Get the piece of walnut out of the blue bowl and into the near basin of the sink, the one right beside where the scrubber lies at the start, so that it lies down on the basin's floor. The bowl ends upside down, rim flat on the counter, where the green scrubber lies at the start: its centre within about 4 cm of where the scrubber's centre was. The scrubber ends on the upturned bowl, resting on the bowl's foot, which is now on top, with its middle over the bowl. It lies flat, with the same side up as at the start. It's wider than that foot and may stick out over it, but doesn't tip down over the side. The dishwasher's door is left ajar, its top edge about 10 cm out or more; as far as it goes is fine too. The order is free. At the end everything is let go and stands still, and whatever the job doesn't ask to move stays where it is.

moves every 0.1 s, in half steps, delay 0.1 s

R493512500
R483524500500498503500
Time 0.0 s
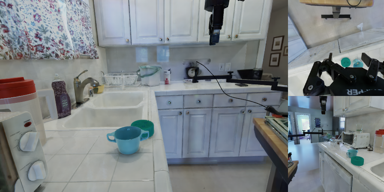C515 R565495376501600500466501406087e677415337

R458556501502494509500
R437584503502492513500
R417614500504488515500
R408632497502484516500
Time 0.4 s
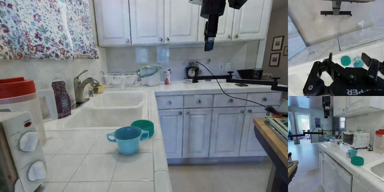C515 R558504378495600502468501405087e672414339

R398644497503482518500
R392648496502482519500
R390650497502484519500
R389650499502484519500
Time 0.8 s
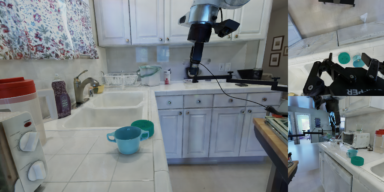C515 R543525378485599504475500403087e656411345

R389648499502484519500
R389648499502482519500
R393638501502484516500
R394626502504486515500
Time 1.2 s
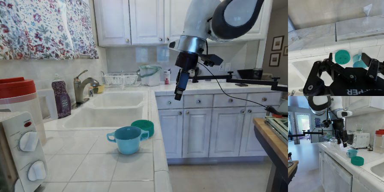C515 R530547378475597504482500402087e633413351

R411596505501488512500
R427572503502490509500
R448538504500494507500
R465514506502496506500
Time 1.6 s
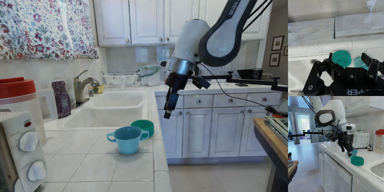C515 R521560377472596504486500401087e617418355

R476498508
R485492506
R488492507
R489494506
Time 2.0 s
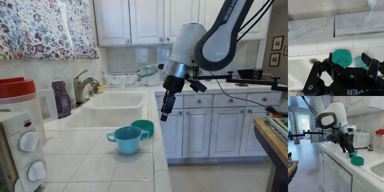C515 R518561377470595504487500401087e614420356

R492496506
R495498504
hold
hold
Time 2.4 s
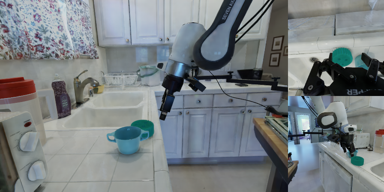C515 R517560378469595504488500401087e614420356

hold
hold
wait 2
R500512500500500503460
R498522501501500504460
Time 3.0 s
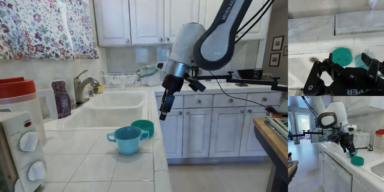C515 R517561378469595504488500401085e613421357

R500550503500500510460
R501574504501498514464
R495582506502498513473
R487580510501500512482
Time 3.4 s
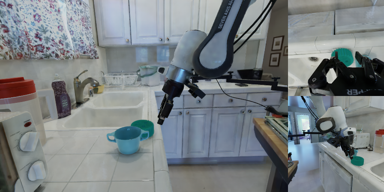C515 R516566378463593504488500401053e609424360

R468556507500500507492
R445530504
R421510505
R405500507
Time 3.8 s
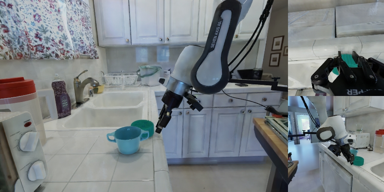C515 R511575380459591505487499401040e600431366

R396502505
R394506505
R389508506
R385510507
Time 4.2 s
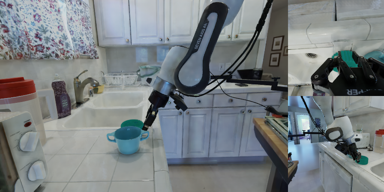C515 R496574382458590505489500401040e594436365

R388510507
R390510507
R412510506
R432510503
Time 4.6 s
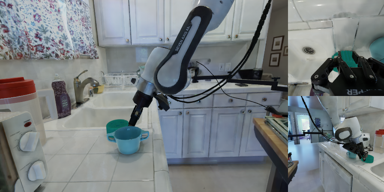C515 R481574384457590504489500401040e589442363

R460508500
R479508498501502494500
R492504496501502494500
R499502496500502493500
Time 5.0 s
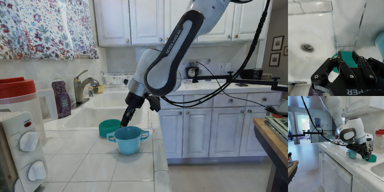C515 R475575385457590504489500401040e586445362

R501502494500502493500
R501500494500502493500
R501500494
R502500496
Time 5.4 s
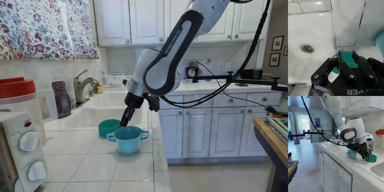C515 R475575384459591504489500401040e585446362

hold
hold
hold
hold
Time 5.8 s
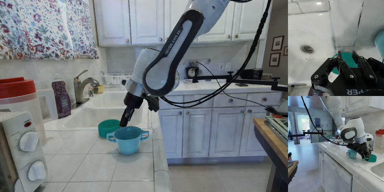C515 R475576384460592505488500401040e585446361

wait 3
R506488498497502500500
R508476497497504500500
R515444494489514496500
R523412490481524492500
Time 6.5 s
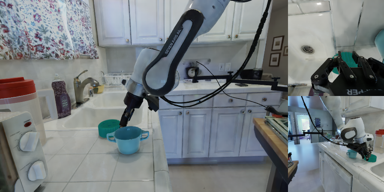C515 R475574384461592504486499401040e587444360

R535384484468540487500
R542366476458552484500
R552384466451562482500
R559410458447568480500
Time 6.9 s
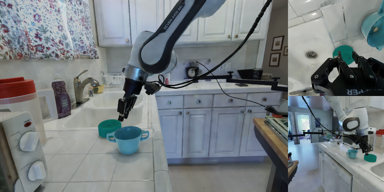C515 R479558382468595496463484409040e593436359

R565450453445572477500
R568478451442574476500
R568494451442574476500
R567496452442576476500
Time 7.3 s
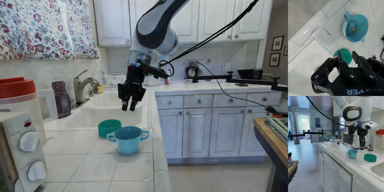C515 R487552376476595479430468436040e599430359

R567492452440576477500
R567486452440578477500
R565482451440578477500
R567480449438580477500
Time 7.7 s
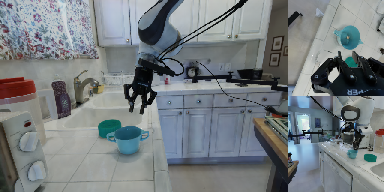C515 R495552370476589461408466479040e602428360

R566480448438580477500
R565480451440580477500
R565482453440578477500
R563482455442578479500
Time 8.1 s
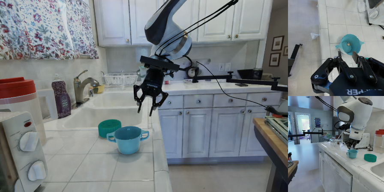C515 R502551363468578446406479526040e607425361

R557490462445576487500
R550498470449574496500
R538514481456572508500
R531528492463570520500
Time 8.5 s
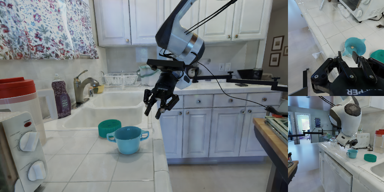C515 R507551358452565441419494559040e610423361

R524542502470570530500
R522552509474570535500
R518556514478564531500
R516560518483558528500
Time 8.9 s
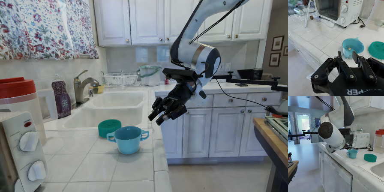C515 R508555356424544452446499584040e610423362

R513552518490544520500
R512542516494532515500
R510530513499520506500
R510520513501514502500
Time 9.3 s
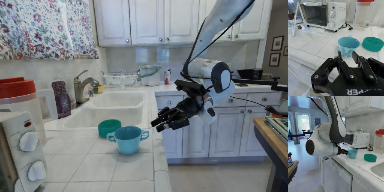C515 R508561357411530466465501594040e604428366

R510514510504510499500
R512512509504508499500
R513514508505506496500
R515516506505506496500
